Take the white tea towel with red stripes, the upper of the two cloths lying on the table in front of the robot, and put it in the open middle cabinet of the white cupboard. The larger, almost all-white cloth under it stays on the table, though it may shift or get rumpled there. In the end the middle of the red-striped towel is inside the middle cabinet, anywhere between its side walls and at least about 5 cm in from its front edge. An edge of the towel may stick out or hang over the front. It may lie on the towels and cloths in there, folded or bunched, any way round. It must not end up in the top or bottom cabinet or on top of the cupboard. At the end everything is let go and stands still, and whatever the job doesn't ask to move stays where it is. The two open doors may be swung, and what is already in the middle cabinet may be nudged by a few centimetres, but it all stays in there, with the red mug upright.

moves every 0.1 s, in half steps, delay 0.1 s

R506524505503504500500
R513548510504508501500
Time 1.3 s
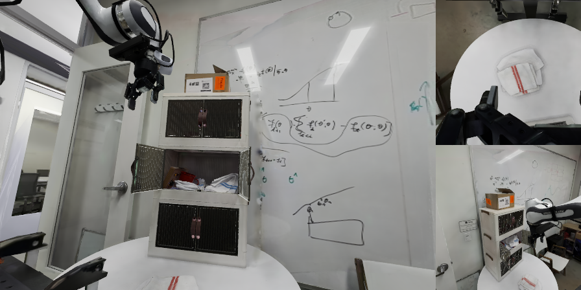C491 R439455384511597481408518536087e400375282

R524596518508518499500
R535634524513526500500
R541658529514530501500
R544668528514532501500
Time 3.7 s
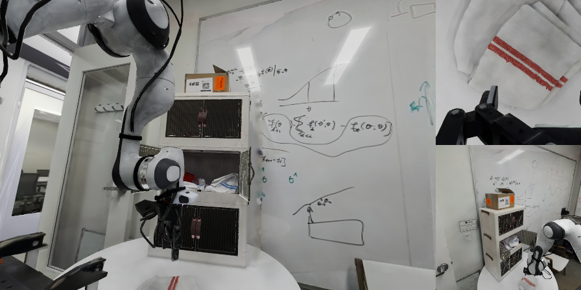C491 R466572406507600505444500583087e440410353

R510496507
R506496505
R505498504
R503498502
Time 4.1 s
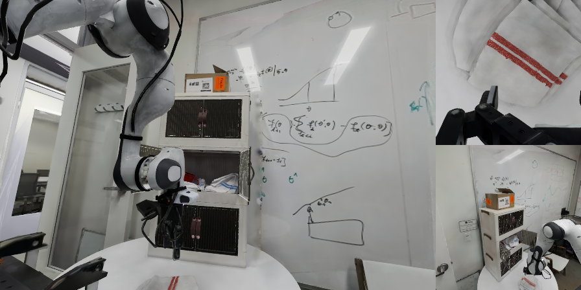C491 R467571406508600505444500583087e440411353

hold
hold
hold
hold
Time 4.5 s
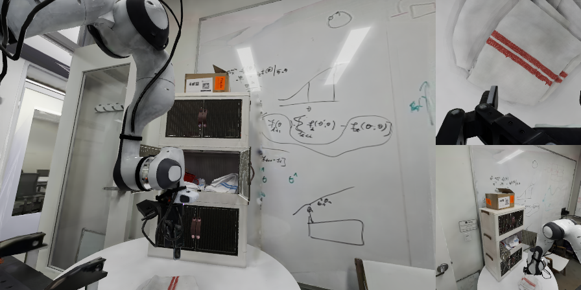C491 R467571407509599505444500583087e440411353

R499530502500500500460
R498560503500502500460
R498562503500502500460
R499576504500502500466
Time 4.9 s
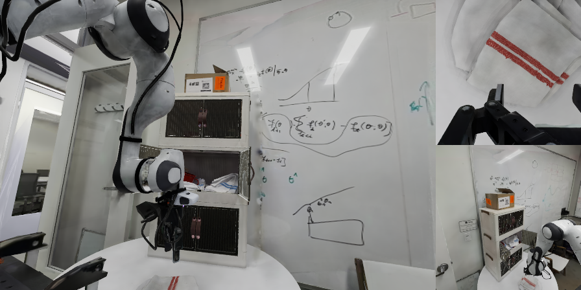C491 R467575406509599505445500583067e440414355

R502576507500502500475
R506572509500502500485
R506554509501502498493
R506548509
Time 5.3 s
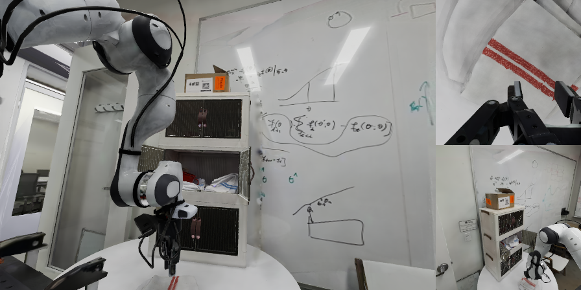C491 R467585406509599505445501583042e441422359

R504540508
R505536506
R505532506
R505530504
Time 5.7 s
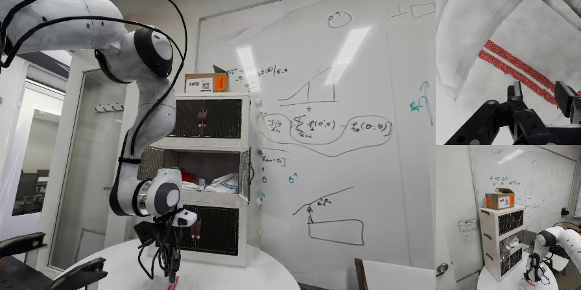C491 R467589407509599505444501583041e442427361

R504528505
R502528504
R502526504
R502522504
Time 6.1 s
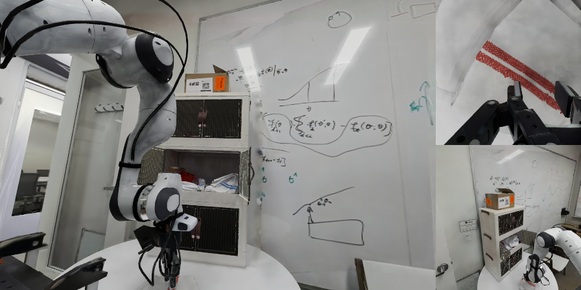C491 R468592407509599505444501583041e442429362

R503516502
R503510502
R502508501
R502506501
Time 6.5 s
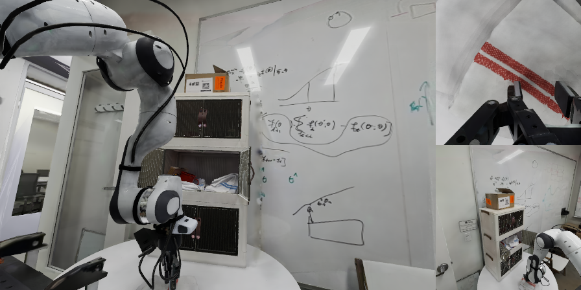C491 R468594408509599506444501583041e442431363

R502506501
R500506500
R500504500
hold
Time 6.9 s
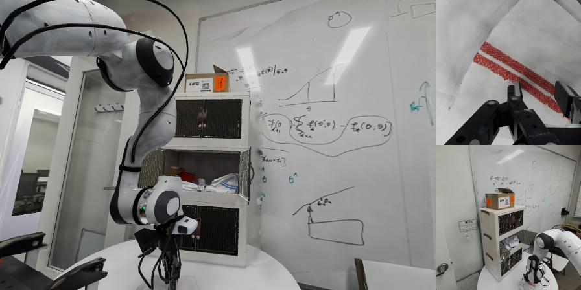C491 R468594408510599506446500584041e442431363

hold
R498502499499498502460
R498502499499498502460
R498502499499498502460
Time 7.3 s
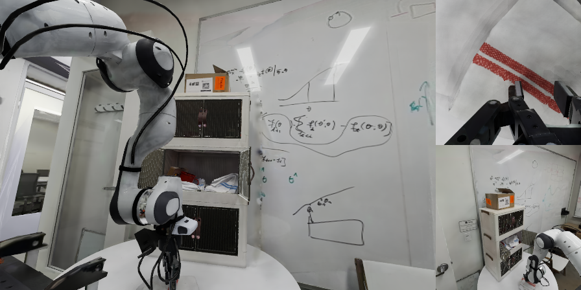C491 R468594408510599506446500584035e442432363

R498502499499498502470
R497502498499498502479
R499502494499498502488
R499502494499500502490
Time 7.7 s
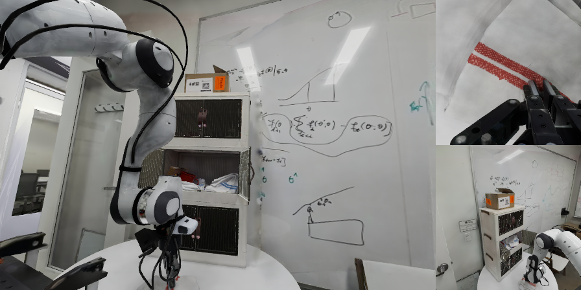C491 R468594408510599506445500584010e442432363

R499502494499500502490
R498502496499500502490
R498502496
R498502496
R498502496
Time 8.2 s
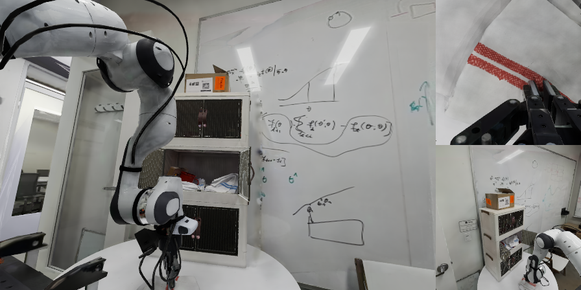C491 R468595408509599506445500584010e442432363

R498500496
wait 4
R498476496
R496452495
R492402494
R489356491501496498490
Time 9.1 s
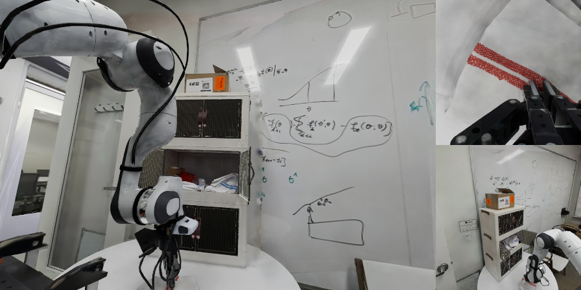C491 R468594408509599505445500584010e442430362

R487316500508486493490
R486292505511474489490
R484288508516462482490
R486290509517452478490
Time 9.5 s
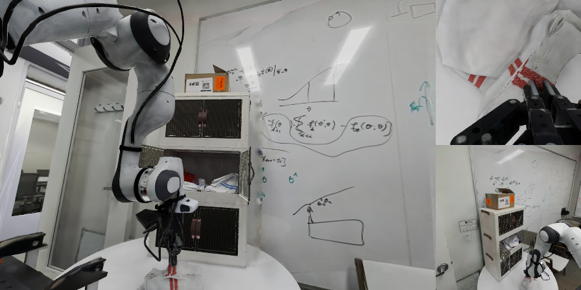C491 R468575410511599509439499579010e439416357

R486306515521444473490
R486320522525440471490
R488332526529438472490
R485340529529436472490
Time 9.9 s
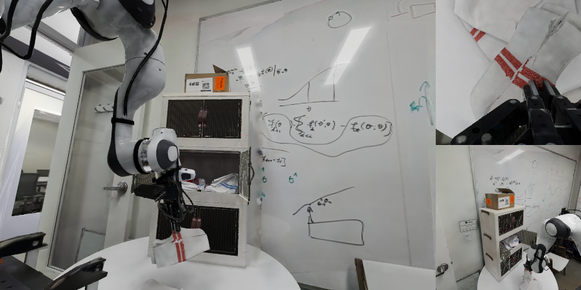C491 R468549414520595523418503556010e430398346

R486342532532436472490
R486340535532436472490
R483340535531434473490
R480340535531434473490
